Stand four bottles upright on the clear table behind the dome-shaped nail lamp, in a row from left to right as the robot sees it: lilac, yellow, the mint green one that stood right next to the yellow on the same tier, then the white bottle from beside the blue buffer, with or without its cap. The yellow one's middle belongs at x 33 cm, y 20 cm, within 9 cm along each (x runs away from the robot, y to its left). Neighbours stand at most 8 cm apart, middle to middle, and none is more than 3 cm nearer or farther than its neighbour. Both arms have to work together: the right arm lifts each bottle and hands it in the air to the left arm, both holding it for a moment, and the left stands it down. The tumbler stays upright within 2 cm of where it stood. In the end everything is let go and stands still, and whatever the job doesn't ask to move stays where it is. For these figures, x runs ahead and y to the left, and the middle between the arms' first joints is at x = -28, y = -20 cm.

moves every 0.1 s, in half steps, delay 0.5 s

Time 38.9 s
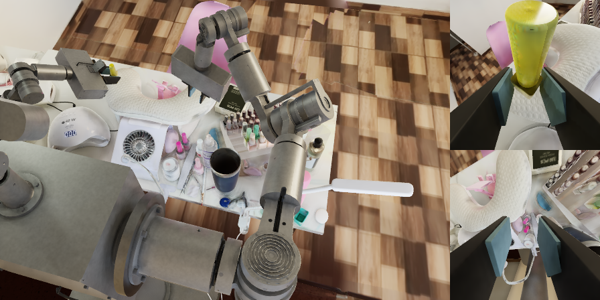C560 R485702409487598517591519464029e534655353 L410714445554564555557521421030e335709374

R550520483496438489500 L400512584494472491490
R552522484496438489500 L400512582494474491490
R550522483496438491500 L412524575495476493490
R550522483496440491500 L424540565495478493490
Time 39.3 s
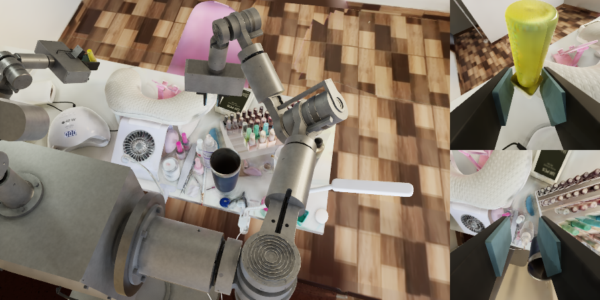C560 R495705406491599512599508510029e540654352 L389719463546564561573511433030e327708375

R548520485496440491500 L446566545495484495490
R548520485496442491500 L462584529496490497490
R539516487497452493495 L481606513
R533514488497462495495 L493618503
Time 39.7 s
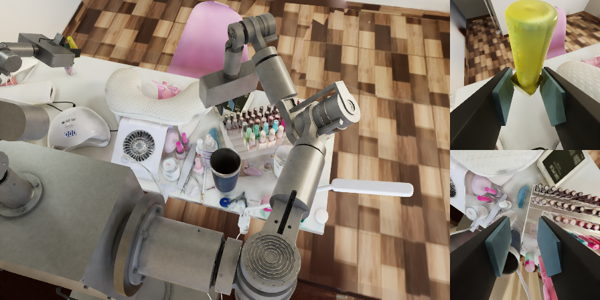C560 R506709402494600506583502555029e546654350 L368722480537564567586504449030e323705377

R522510492498474498500 L498604498
R513504496498484498500 L498584498
R506502499500492498500 L500558498
L500538498
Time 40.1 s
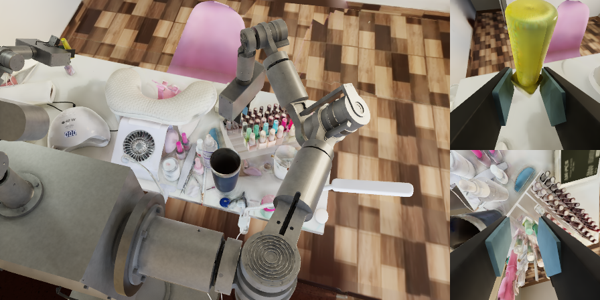C560 R516713399499600501553500585027e551654348 L360739488534564569590500456030e323705377

L500522500
L500516498
L500508500
hold
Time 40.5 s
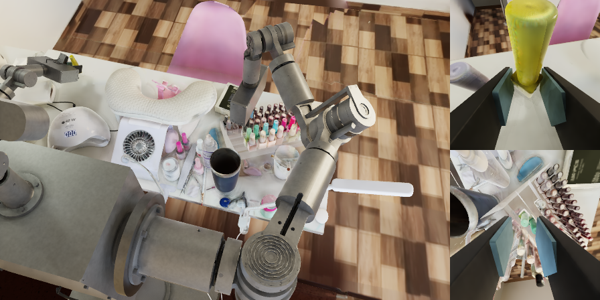C560 R519714398500600500540500592025e553654347 L360758487534565568590500456030e325707375

hold
hold
hold
R500506498498494500500 L500500500500500500514
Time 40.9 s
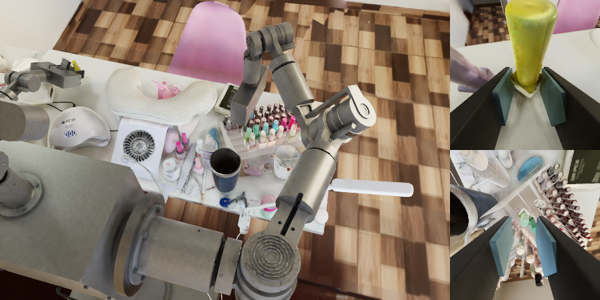C560 R520714398500600500540499592025e553654347 L360761487534564569590500456030e326707375

R500512498498488500500 L500500500500500500512
R500538498500490500500 L500500500500500500506
R502560498500492500500
R500560498 L494490487
R500550498 L489478475
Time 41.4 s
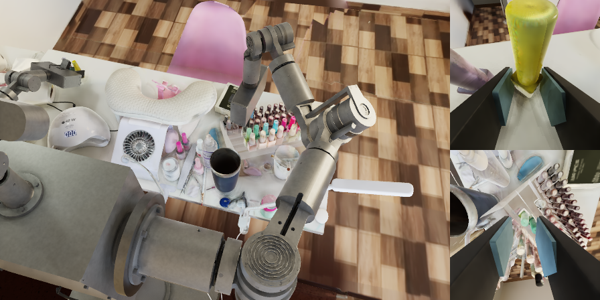C560 R520715397500600500538500592025e553655347 L360761487534564569590500456035e326707375

R500536498 L479466461
R498528498 L475454450
R498514500500500500483 L479466461
R500504500500500500483 L487480475
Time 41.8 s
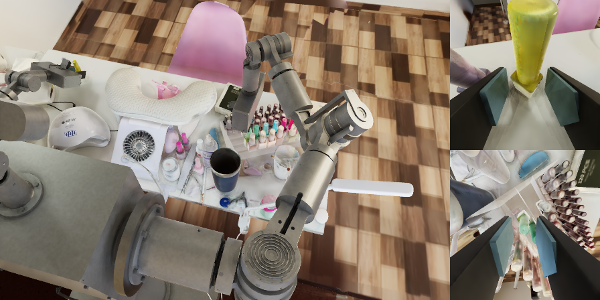C560 R520724398500600500533500594025e553659346 L360760486534564568589500455042e324708373

R500500500500500500493 L494492489
R500500500500500500493
R500500500500500500493
hold
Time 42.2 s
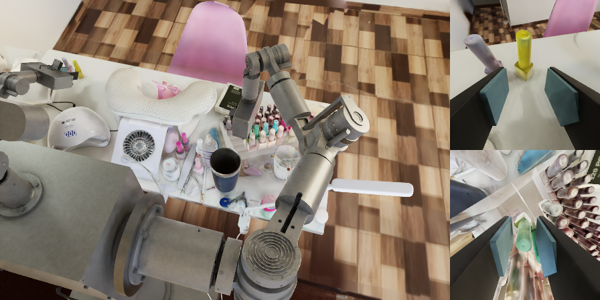C560 R520730397501600500533500594016e553663345 L356752478534564569589500455042e320712367

hold
hold
R498484500 L500484498
R498470502 L503468494
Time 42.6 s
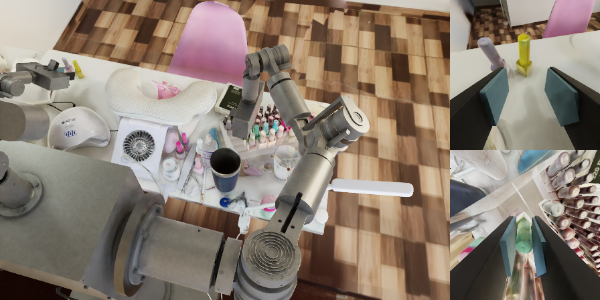C560 R520730397501600500533500594015e553662345 L355751477534564569589500455042e318713365

R495438503 L506432491
R493410503 L509404485
R491392504502502502490 L523394478504504501500
R487384506502506502490 L534396470504506503500
R476412510504520503490 L559420457503514505500
R465440513503534505490 L582440447507522505500
R455472514503548507490 L596462435507526507500
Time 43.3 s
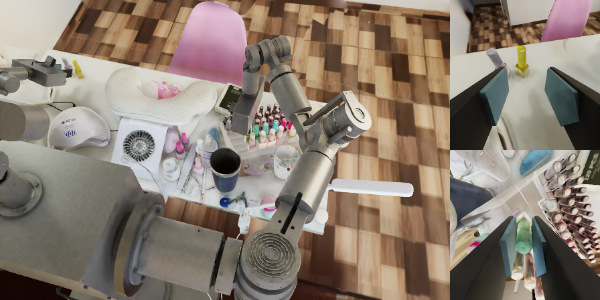C560 R520719397501600499533500594015e552656347 L356739474534565568590500456042e318712367

R448492514504560509490 L605472431506528509500
R446500514504562509490 L610476428508528510500
R446500514504562509490 L610476428509528508500e553510498
R446500514504562509490 L608476427506530509500
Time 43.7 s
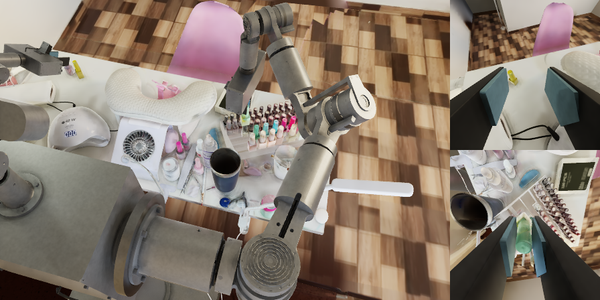C560 R515701398498600500547500588015e549647349 L368720465538564567585504447042e320710370

R446500516502560509490 L610474428506530509500
R444500514502560509490 L610472428509528508500
R446500514504562509490 L608474427509528508500
R446502514502560511490 L608474427506530509500
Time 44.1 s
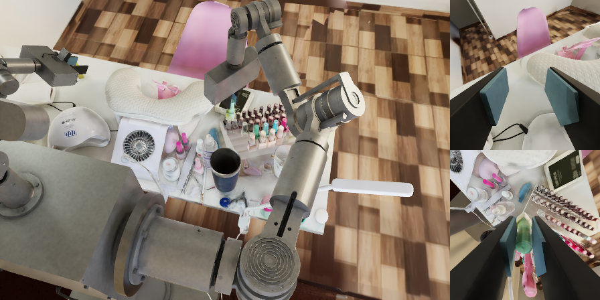C560 R503699402494600506582502556015e543648351 L390715450547564561572513432042e328712370

R444504514500560512490 L610472428506530509500
R444506514499560516490 L608472429508528510504
R444508514499558518490 L603474431508528510500
R446508514499560518490 L585478441507524507500
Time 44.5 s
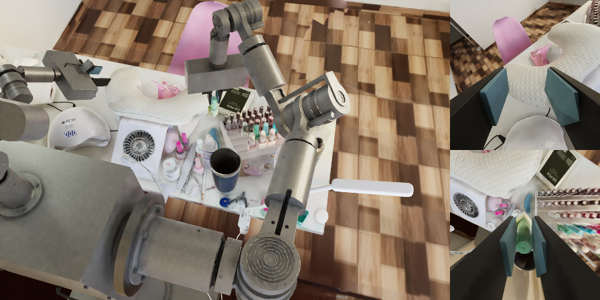C560 R492699405492599513599507512015e537650353 L413711435554565554554522419042e340711372

R446506514499560518490 L570480453505518505500
R446508514499560518490 L547488468504512503500
R444508514499560518490 L528492481502508502500
R445508512499558518490 L512496492
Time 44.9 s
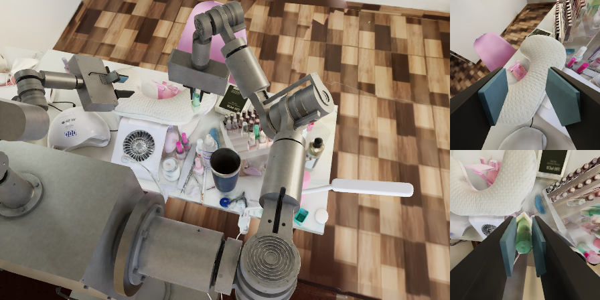C560 R480700409487598517592518466015e530653354 L435705419560566545534529411045e354707374

R449506512497556516490 L504498499
R457506510497546514490
R464504507500536512490
R476504506498524508490
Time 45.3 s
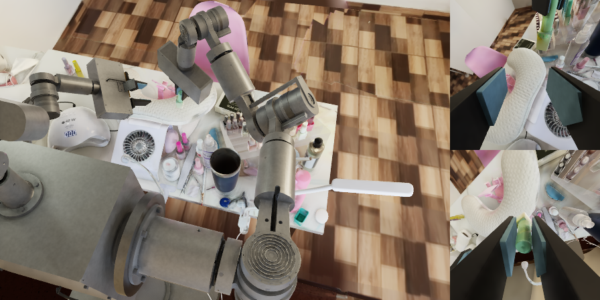C560 R469701412484596523564528428015e522656354 L445703412562567540525532409045e362704375

R483502503499514504490
R494500501500508502490
hold
hold
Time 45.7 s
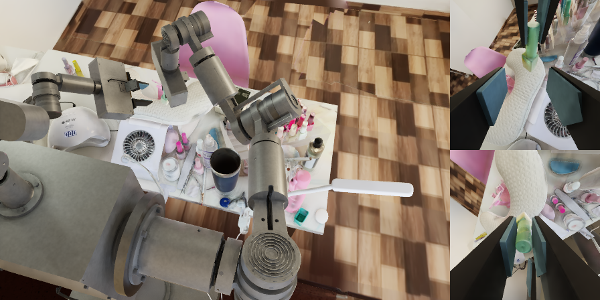C560 R460703415483594528530532410015e515658354 L446702412562567540524532408045e362703376

hold
L509510506
L520520512
L531534518
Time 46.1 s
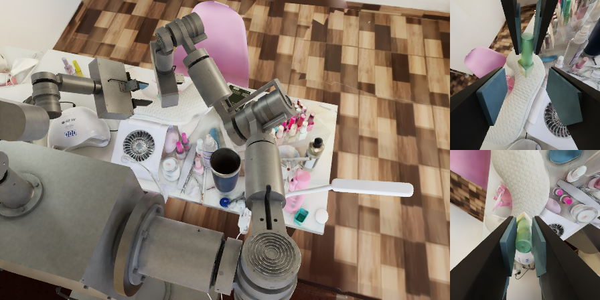C560 R458703416483594529524533409015e513658354 L446702412562567540524532409045e362703376

L538542524
L527534519
L518522512
L509510506502500500465
L502502500502500500465
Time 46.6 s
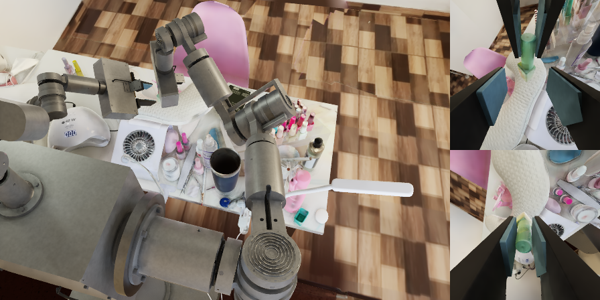C560 R458703416483594529524533409015e513658354 L450706415563567540524533409045e363703375

L500500500500500500479
L500500500500500500482e495496507
L500502500500500500482
L500502500500500500482
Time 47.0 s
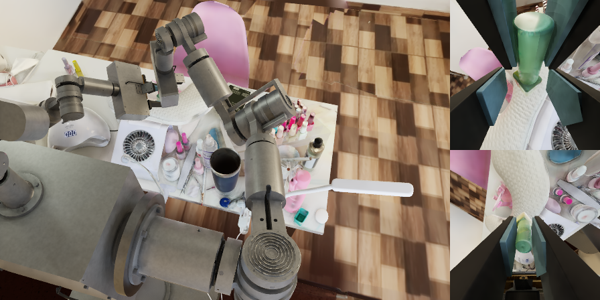C560 R458703416483594529524533409015e513658354 L455711418562567541524533409031e364704374

hold
hold
hold
hold
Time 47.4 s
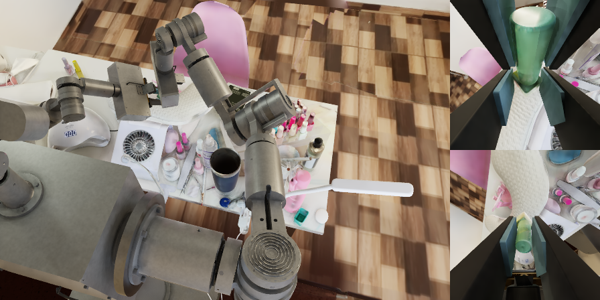C560 R458703415483594529524532408015e513658354 L455711417562567541524533409029e363704374

hold
hold
R500500500500500500514
R500500500500498500514
R500500500500498500507
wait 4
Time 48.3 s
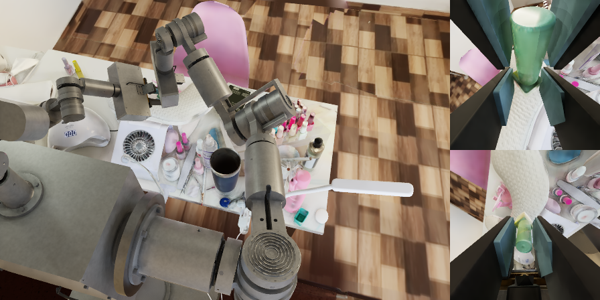C560 R458703415483594529524532409028e513658354 L455711417563567541524533409029e363704375

hold
R514494503 L484498497
R528488503 L469496492
R544484503500494498500 L444496495500498500490
R555482503501488496500 L425498500498496498490
R542498496500468492500 L416506534495486495490
R525512487498450489500 L413512569493478493490
R520516481496444487500 L408514584492474490490
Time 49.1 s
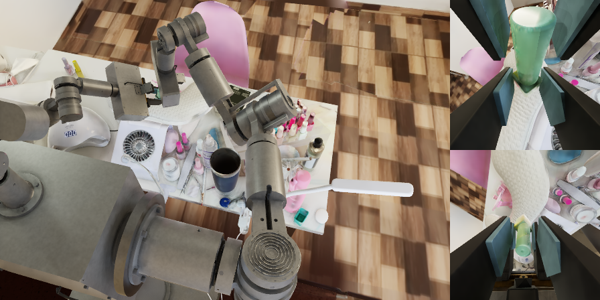C560 R460702416482594528524532409028e516658354 L452711417562567541524533409029e360705375

R520518483497440485500 L405516589492474490490
R520518483499440485500 L403516591492472490490
R520518481498440487500 L403516591492472490490
R520518481496440487500 L403516589492472490490
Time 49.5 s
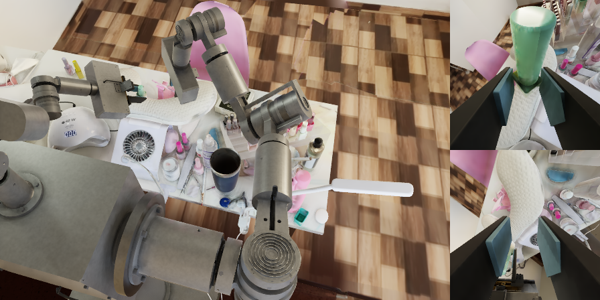C560 R467701414480595524548530418028e522657354 L435712424561566545533530411029e349708375

R520518481497440485500 L403516591492472490490
R520518481497440485500 L403514591492474490490
R520518481497440485500 L403514589492474490490
R518518481499440485500 L403514591492472490490e482486511
